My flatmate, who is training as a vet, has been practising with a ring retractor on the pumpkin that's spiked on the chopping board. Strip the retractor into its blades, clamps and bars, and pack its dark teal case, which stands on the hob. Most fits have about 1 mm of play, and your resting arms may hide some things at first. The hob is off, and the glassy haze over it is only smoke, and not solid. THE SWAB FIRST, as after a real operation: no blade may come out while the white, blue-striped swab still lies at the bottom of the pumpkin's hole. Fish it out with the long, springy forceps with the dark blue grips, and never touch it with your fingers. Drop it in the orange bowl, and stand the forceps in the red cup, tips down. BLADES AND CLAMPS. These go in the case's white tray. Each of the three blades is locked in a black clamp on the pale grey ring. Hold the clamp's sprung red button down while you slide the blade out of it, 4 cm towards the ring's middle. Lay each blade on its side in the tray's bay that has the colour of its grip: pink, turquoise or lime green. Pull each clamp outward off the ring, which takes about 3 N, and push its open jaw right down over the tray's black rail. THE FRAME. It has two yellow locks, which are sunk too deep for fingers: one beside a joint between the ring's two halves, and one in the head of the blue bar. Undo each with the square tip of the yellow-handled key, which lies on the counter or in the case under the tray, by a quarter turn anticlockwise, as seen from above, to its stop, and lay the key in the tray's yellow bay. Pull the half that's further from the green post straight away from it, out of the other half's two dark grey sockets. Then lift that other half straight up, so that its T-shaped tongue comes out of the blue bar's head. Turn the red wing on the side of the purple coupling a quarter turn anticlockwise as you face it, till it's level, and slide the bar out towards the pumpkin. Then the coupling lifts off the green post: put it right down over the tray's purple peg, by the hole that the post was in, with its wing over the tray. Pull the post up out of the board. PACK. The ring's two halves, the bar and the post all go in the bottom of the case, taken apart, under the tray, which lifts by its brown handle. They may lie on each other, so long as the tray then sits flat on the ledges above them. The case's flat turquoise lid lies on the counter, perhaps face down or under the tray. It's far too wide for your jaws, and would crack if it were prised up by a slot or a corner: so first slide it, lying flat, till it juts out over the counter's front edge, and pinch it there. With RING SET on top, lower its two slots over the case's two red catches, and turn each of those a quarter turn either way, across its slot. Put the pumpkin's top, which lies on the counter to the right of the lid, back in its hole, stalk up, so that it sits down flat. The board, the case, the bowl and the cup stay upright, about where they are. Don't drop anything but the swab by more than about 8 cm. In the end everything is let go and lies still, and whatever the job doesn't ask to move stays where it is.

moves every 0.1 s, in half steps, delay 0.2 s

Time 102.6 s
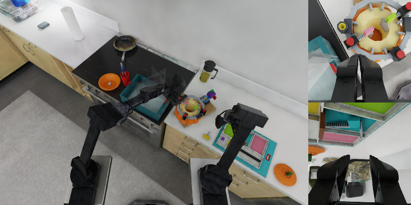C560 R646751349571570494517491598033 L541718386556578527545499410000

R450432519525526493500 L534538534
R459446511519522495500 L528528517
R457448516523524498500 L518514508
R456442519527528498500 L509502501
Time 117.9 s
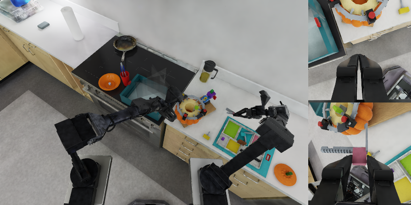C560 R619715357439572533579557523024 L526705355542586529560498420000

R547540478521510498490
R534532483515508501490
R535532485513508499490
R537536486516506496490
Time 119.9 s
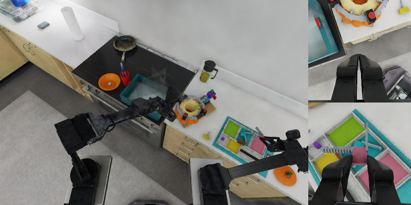C560 R665741331472564571596515525024 L526705355542586529560498420000

R547544493509502484490
R540536493508502486490
R527536498507502491490
R517536506507502495490
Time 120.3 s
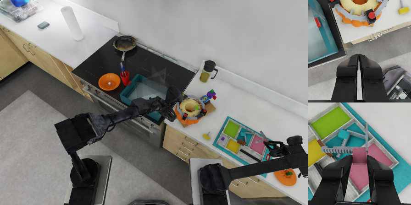C560 R673748327479564574597504524024 L526705355542586529560498420000

R511536511504500499490
R509528512504500499490
R507524512
R504522511504500499490
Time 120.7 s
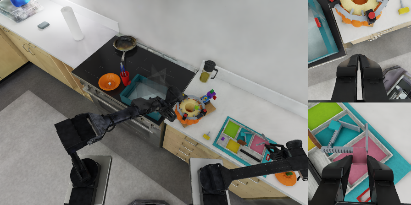C560 R677753325482563575597499523024 L526705355542586529560498420000

R504520511
R505518513
R505518513504502499490
R501514515
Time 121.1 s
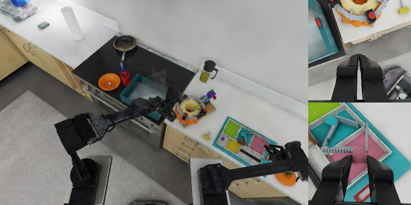C560 R678756324483563576597498523024 L526705355542586529560498420000

R499510515
R497506516
R495506515
R497504516
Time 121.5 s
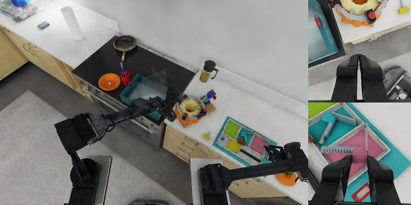C560 R679758324485563576597496523024 L526705355542586529560498420000

R497502516
R497504514
R497502510
R495500510
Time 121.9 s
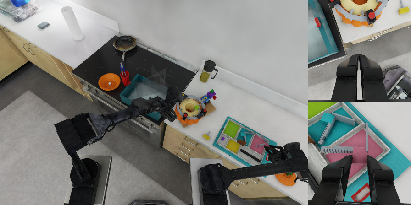C560 R679758324485562577598496522024 L526705355542586529560498420000

R497498508
hold
hold
hold
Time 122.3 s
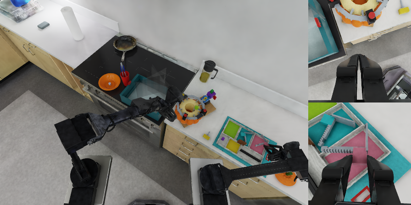C560 R679759325485562577597496522024 L526705355542586529560498420000

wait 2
R500512500
R498520501
R498526501
R497526499
R500522500
R500520500498500501490
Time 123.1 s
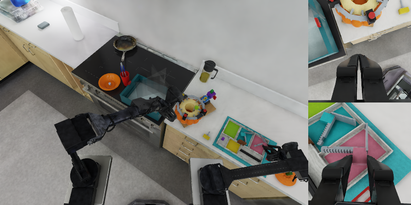C560 R678761325484562577597497522024 L526705355542586529560498420000

R500522500
R498522501
R499516498
R500510500
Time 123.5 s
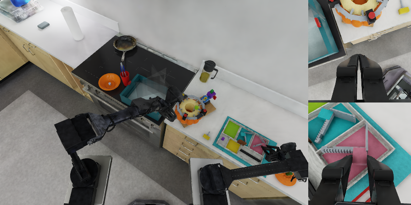C560 R678764326484562577597497522024 L526705355542586529560498420000

R499506498
R501504497
hold
hold
R499504498
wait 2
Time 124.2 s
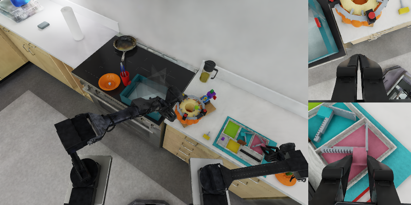C560 R678766326484562577597498522024 L526705355542586529560498420000

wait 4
R501500502500498500514
R501500502500498500510
R500500500501500502508
hold
hold
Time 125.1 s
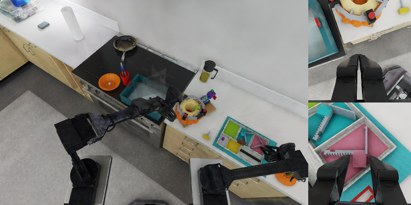C560 R679766325484563576597497523033 L526705355542586529560498420000

hold
R498470501
R496440501
R498432501
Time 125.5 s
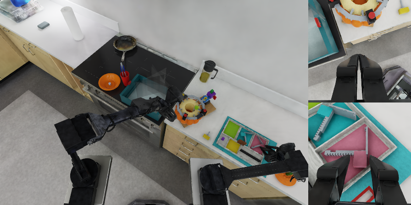C560 R678766326483562577597498523033 L526705355542586529560498420000

R482430509495500510500
R462432519491500521500
R455434523491498523500
R445442530488496526500
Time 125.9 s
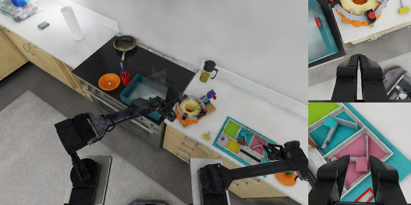C560 R677756326482562576598503522033 L526705355542586529560498420000

R437448530485498529500
R448460526488498524500
R446460527485496523500
R440458527480496527500
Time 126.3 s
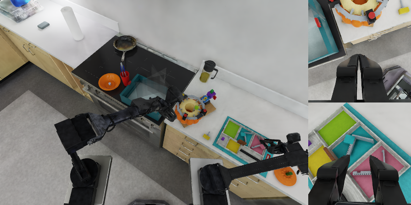C560 R669747332470564571596521521033 L526705355542586529560498420000

R449464524483496522500
R443466526483496522500
R437464526477496524500
R448466522481496518500
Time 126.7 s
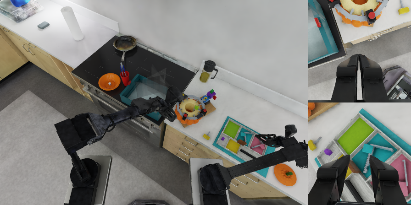C560 R660742337459565564591538519033 L526705355542586529560498420000

R444468528479494517500
R438468528474494521500
R448472522479494517500
R445470525477492513500
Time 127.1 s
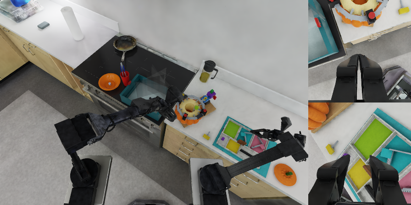C560 R651738342450567554584552514033 L526705355542586529560498420000

R442468526471494513500
R455472522478496510500
R446474527476492509500
R444472528469492510500
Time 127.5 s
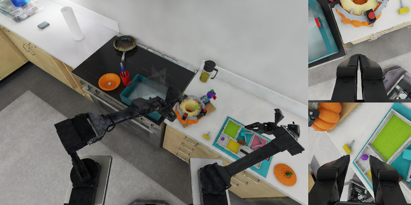C560 R641735347441569541577563506033 L526705355542586529560498420000

R457474523476494505500
R453474529475492503500
R450472532468492501500
R464476524478494500500
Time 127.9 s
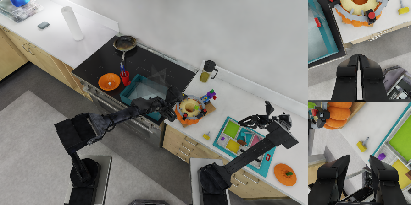C560 R631732351434570527572569497033 L526705355542586529560498420000

R454476530476490498500
R450476532469492497500
R462480525477494496500
R462484525481492494500 L528510506508496499500
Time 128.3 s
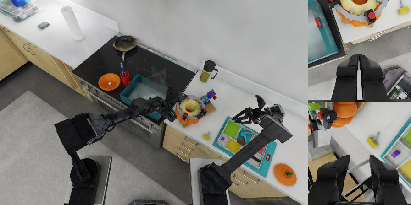C560 R622730356432572511571569485033 L526705355542586529560498420000

R464486522478494493500 L556518513517492500500
R461484526475494490500 L578530513522492500500
R453486529475492490500 L583534511523494498500
R451490529474492488500 L583532516523494493500
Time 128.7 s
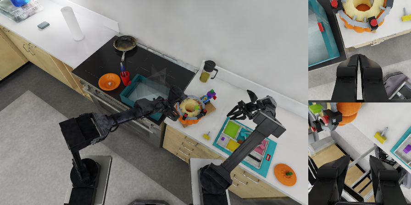C560 R615728360433574497573565476033 L531706357541584536564502423000

R454494526474494488500 L581532521522494491500
R454496526473494487500 L582530518522496490500
R455498528475496486500 L582530518520498486500
R455500528477496483500 L583530516520500486500
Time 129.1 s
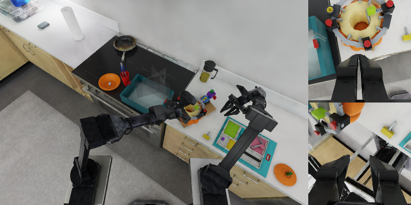C560 R606727365438576482577555468033 L545710360543576549569508428000

R455500528478496483500 L583530516519500482500
R455500528478496481500 L582530514516502481500
R454502526478496481500 L582528514516504479500
R453502529479498478500 L581528516513504478500
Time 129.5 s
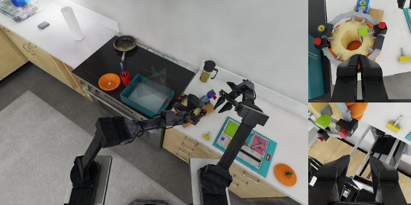C560 R598727369444578471581544462033 L557714363548566557571508431000

R453504529483498477500 L580530519511506479500
R455504528482498475500 L580528519511506479500
R454504530483500472500 L566530522508504486500
R454504530485500472500 L549526522506504493500
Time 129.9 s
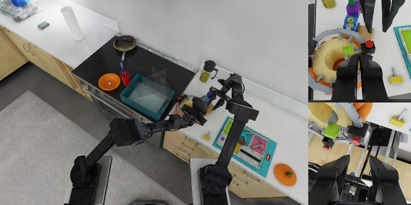C560 R589727374456579458586525456033 L572720367559553561572501430000

R457506527488500475500 L535522523
R475504518494500483500 L521514516
R482504515497502486500 L509510514
R487502516499502485500 L505506513
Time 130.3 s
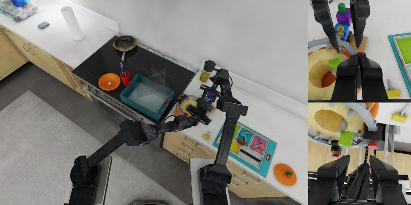C560 R580728378467580450589508454033 L581724369563548561570500428000

R484502515499502485500 L503506514
R482502513498500488500 L501506515
R483502513498500488500 L501504513
R487502511498502488500 L501506513
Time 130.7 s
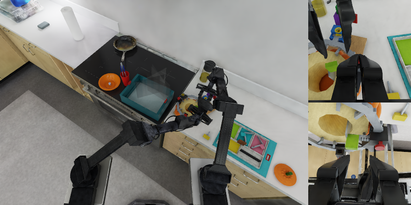C560 R577729380472581449588500453033 L583725370563548561569499428000

R490502512500502489500 L499504513
R490502512498500490500 L501504513
R493502509499500492500 L498502511
R498500505 L497500510
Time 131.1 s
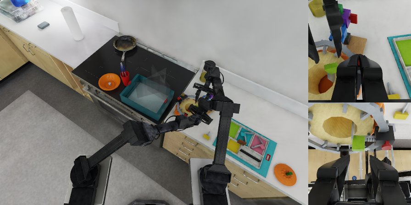C560 R575730382476581447587494452033 L584726371563548561569499428000

R501498504 L497500510
R503498503 L495500510
R503498503 L495500508
R503498503 L496502506
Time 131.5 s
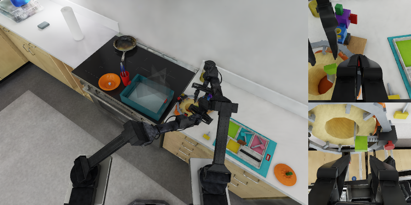C560 R573730382478581446587492452033 L584726371563548561570499428000

R503498503 L498500505
R503496501
R501496502
hold
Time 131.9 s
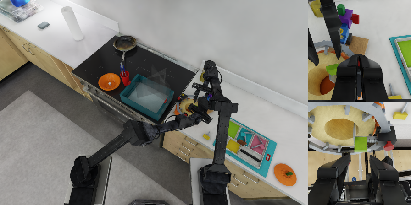C560 R574730382479582447587491452033 L584726372563548561570499429000

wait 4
R499510496 L501514504
R495520493 L500526506
R494526489 L498534507
R493524488 L500522504
R496520489 L501512502
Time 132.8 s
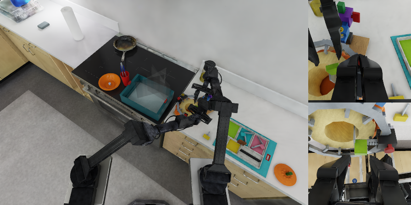C560 R574732382479582447587491451033 L583729373562548561570501429000

R495518491 L500510500
R495516491 L497514499
R494516489 L497514499
R494518489 L497514499
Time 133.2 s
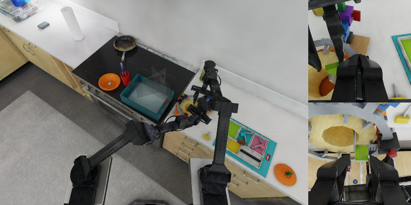C560 R573735381479582448586491451033 L584730374563548562570501428000

R495512493 L497514499
R496508495 L497512499
R498504494 L497512499
R498504494 L497510499
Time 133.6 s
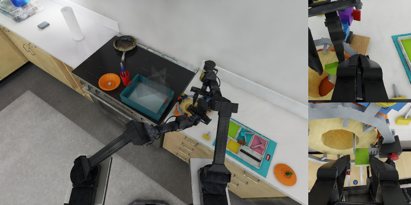C560 R573738380479583448586491450033 L584731374563547562570501428000

R498504494 L496510500
R496502495 L497508499
R499502496 L497508499
L497508499
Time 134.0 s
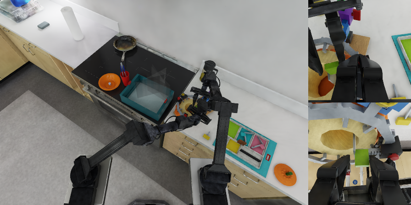C560 R573738380479582447587491451033 L584731374563547562570500428000

L497508499
L497506499
L497506499
L497506499
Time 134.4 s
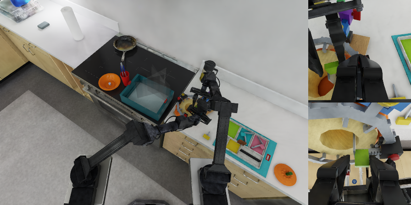C560 R572738380479582447587491451033 L584731374563548562570500429000

L497504499
L499504498
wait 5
R500500500498500501467
R500500500498500501467
R501500502500500500476
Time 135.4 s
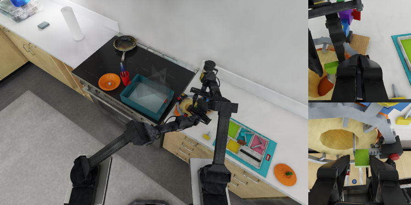C560 R572738379479582447587491452028 L584731374563548561570500429000

R501500502500502500476
R501500502500502500476
R488500509
R478500515
R470502518
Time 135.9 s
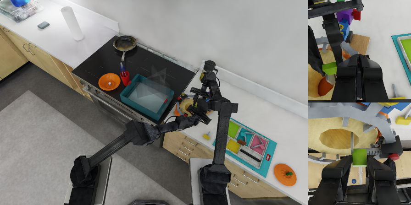C560 R572738380479582447587491452024 L584731374563548562570500429000

R466502517
R467500515
R478500509
R481502507
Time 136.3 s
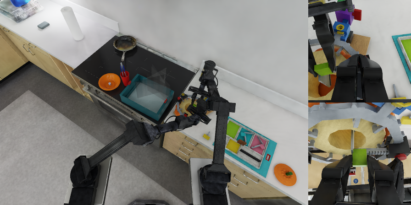C560 R569738382478582447587491451024 L584731374563548562570500429000

R479500508
R476500509
R474500510
R478500509
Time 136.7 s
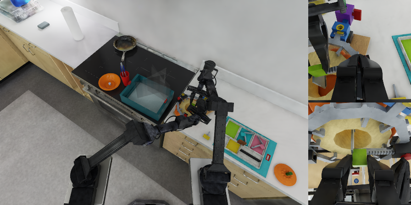C560 R567738383478582447587491451024 L584731374563548562570500429000

R484502504
R492506501
R497508499
R499510498
